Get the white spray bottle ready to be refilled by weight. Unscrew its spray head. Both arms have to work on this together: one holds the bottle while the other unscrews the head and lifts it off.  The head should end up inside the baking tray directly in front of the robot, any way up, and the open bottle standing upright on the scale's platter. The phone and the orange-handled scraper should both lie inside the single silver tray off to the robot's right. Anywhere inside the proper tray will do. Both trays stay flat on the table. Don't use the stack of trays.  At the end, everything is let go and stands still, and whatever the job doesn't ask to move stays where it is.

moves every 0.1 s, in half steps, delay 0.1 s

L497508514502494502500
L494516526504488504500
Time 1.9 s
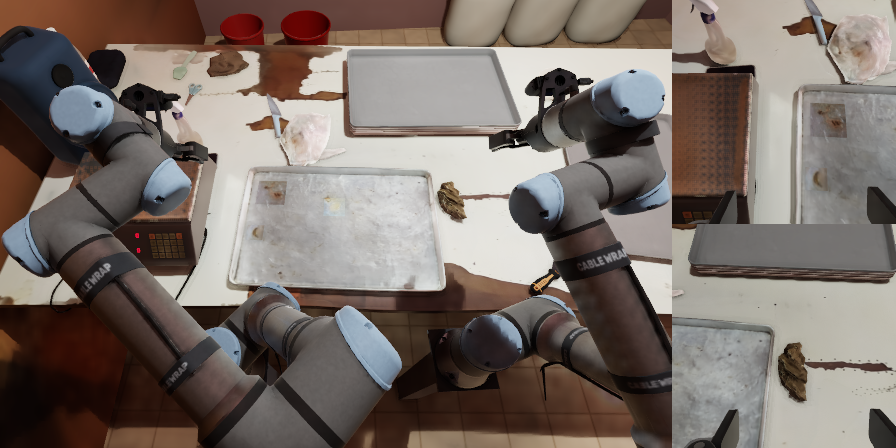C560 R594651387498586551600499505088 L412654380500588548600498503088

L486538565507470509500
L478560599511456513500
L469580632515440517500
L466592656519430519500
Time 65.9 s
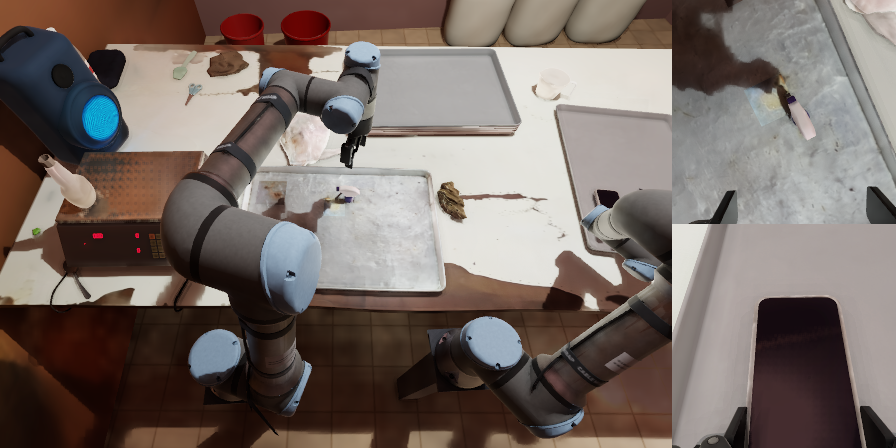C560 R725753403510577563599500486078 L510696417500600500543500590087

R502508498
R502504498
hold
hold
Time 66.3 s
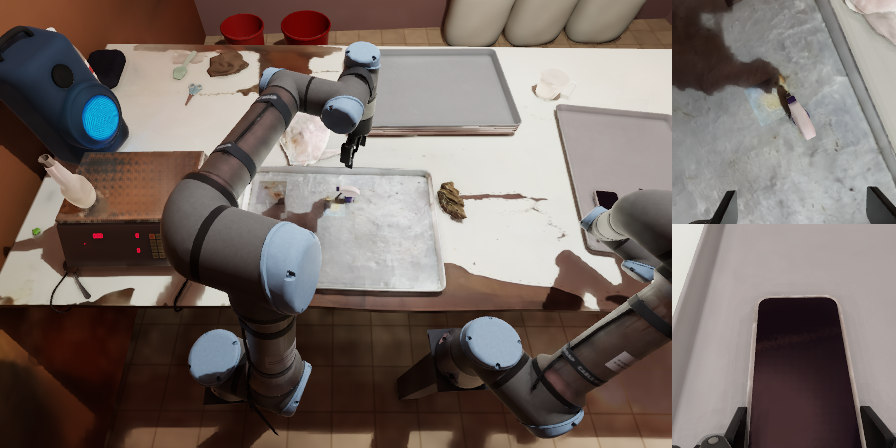C560 R726754403510577563599500485078 L510696417500600500543500590087

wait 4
R500500500500500500514
R500500500500500500510
R500500500500500500510
R500500500500500500510
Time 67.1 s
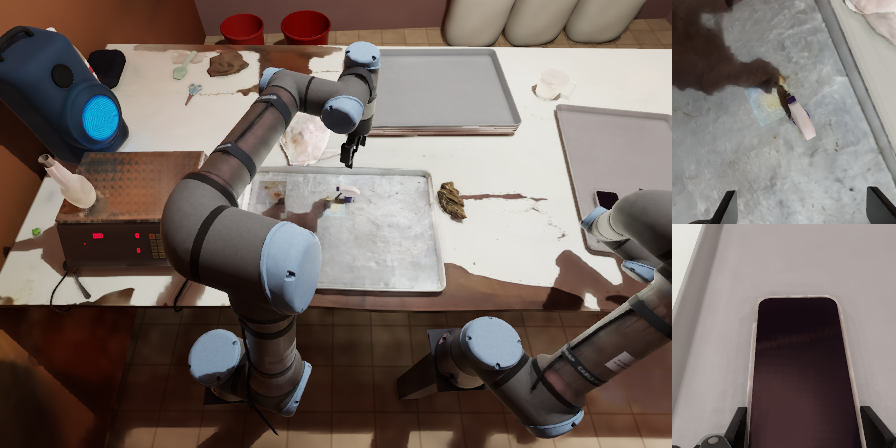C560 R726754403510577563599500485078 L510696417500600500543500590087

R500500500500500500510
hold
hold
hold
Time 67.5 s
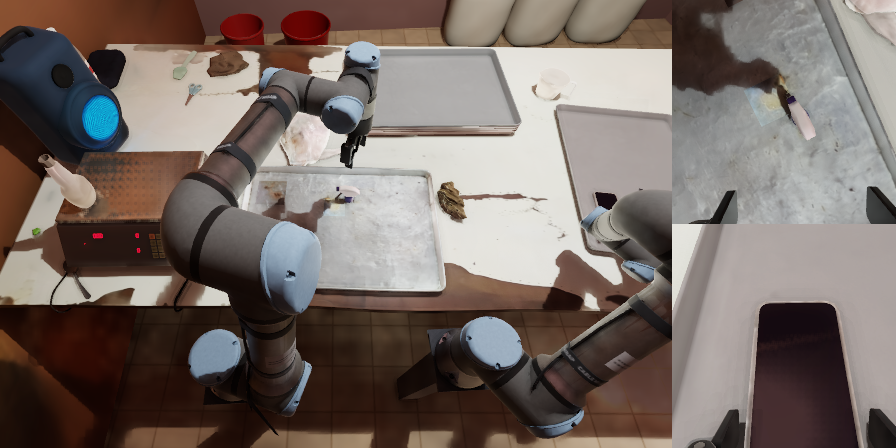C560 R726754403510577563599500485088 L510696417500600500543500590087

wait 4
R498486494
R497474486
R494436464
R490400445
R488364431
R485338421
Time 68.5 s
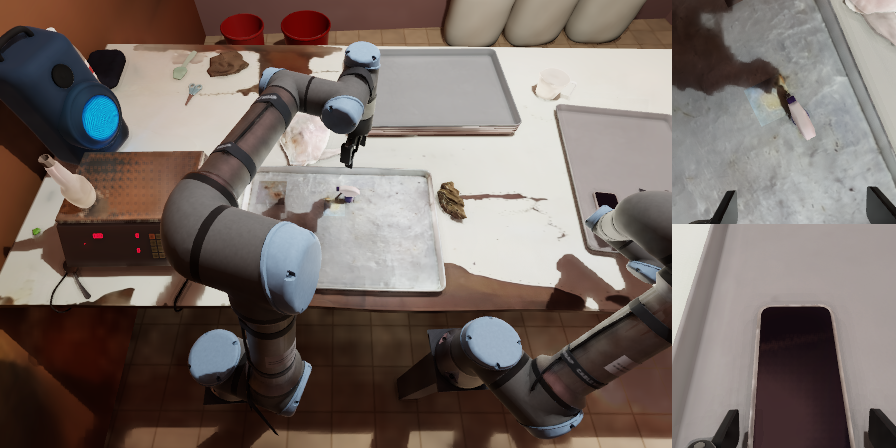C560 R725748400510577563599500485088 L510696417500600500543500590087

R487330425
R486328431
R488348443
R489368455
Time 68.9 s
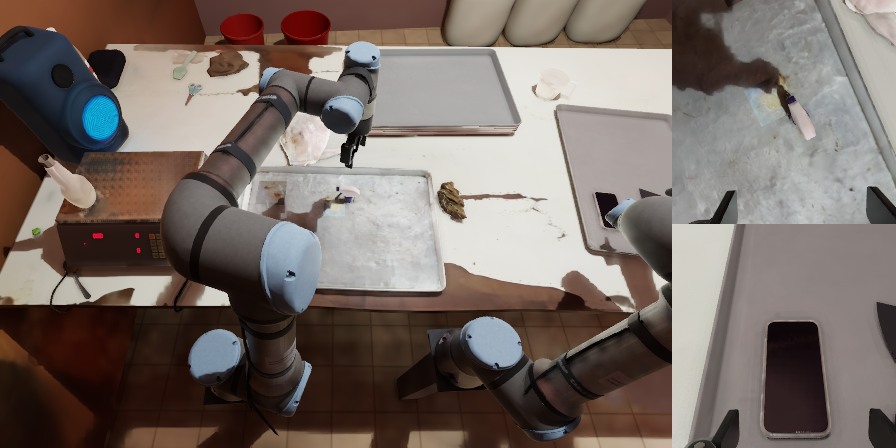C560 R724728391510577563599500485088 L510696417500600500543500590087

R492400467
R495428478
R497454488
R498472494
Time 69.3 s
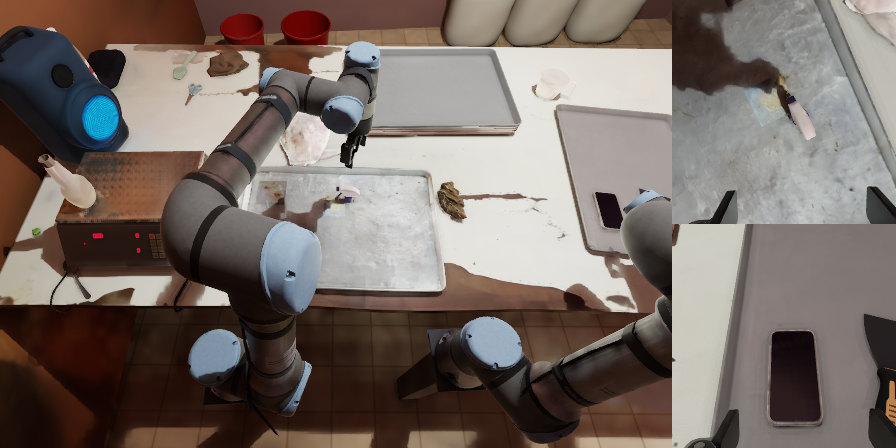C560 R723716386510577563599500485088 L510696417500600500543500590087

R500484496
R500490498
R500494500
R500496500
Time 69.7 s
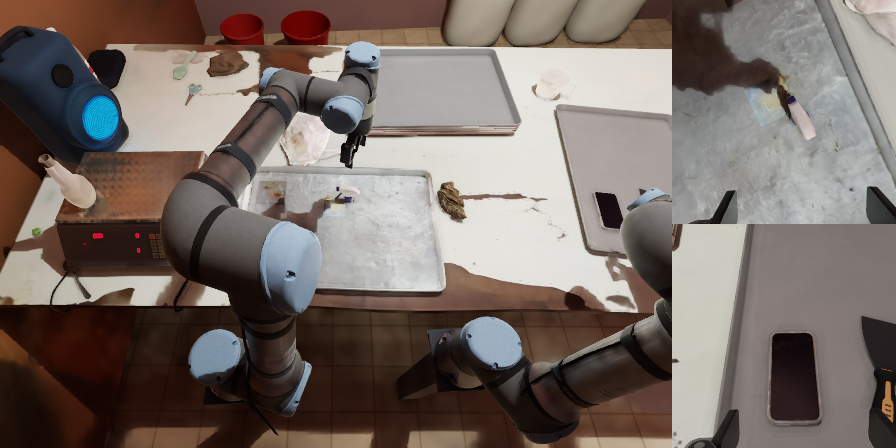C560 R723713386510577563599500485088 L510696417500600500543500590087

hold
hold
hold
hold
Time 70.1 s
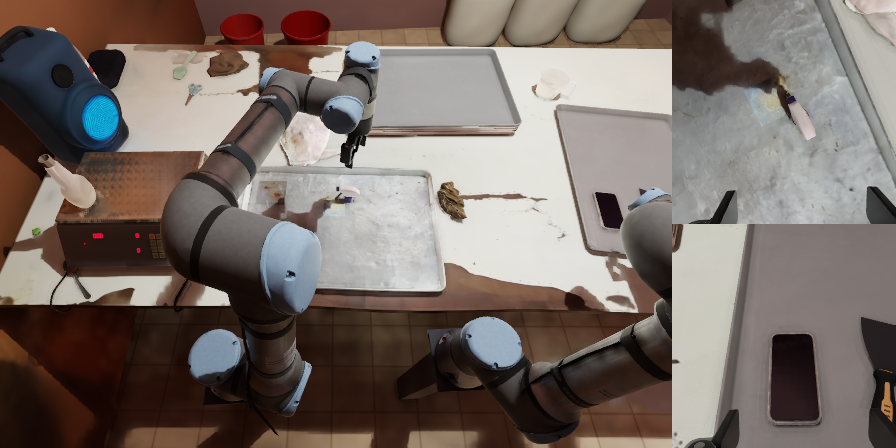C560 R723713386510577563599500485088 L510696417500600500543500590087

hold
hold
hold
hold
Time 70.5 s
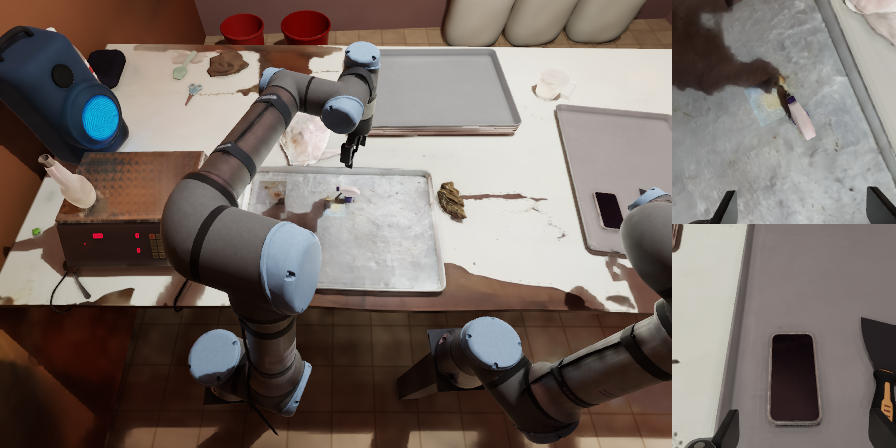C560 R723713386510577563599500485088 L510696417500600500543500590087

hold
hold
hold
hold
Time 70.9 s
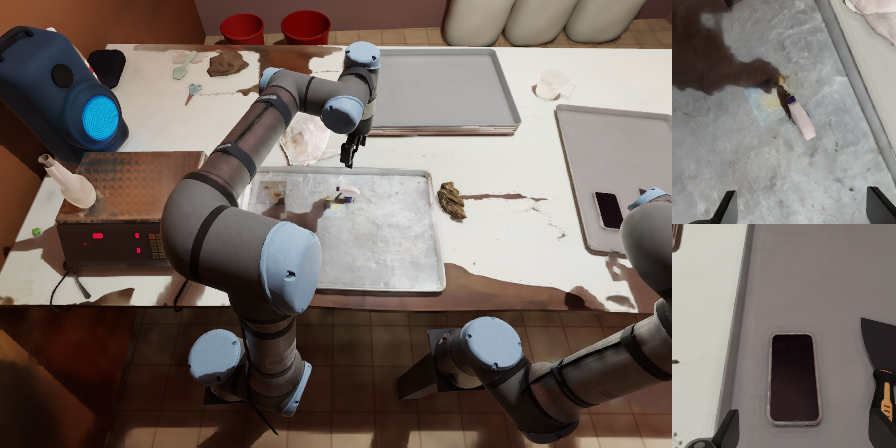C560 R723713386510577563599500485088 L510696417500600500543500590087

hold
hold
hold
hold
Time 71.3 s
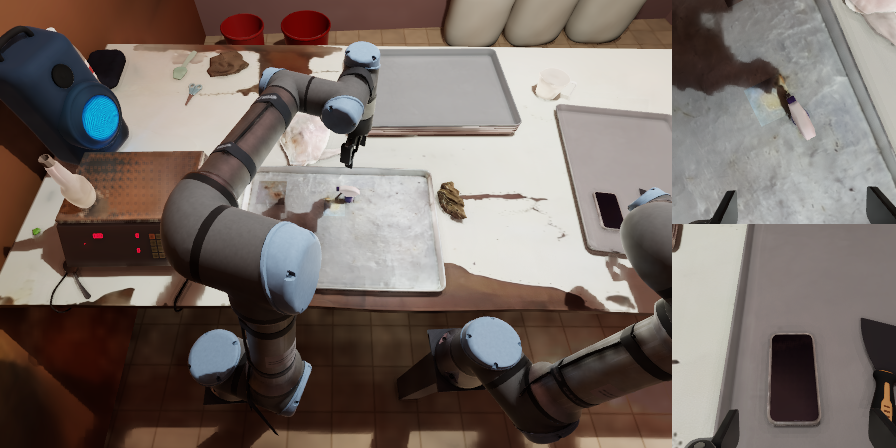C560 R723713386510577563599500485088 L510696417500600500543500590087

done
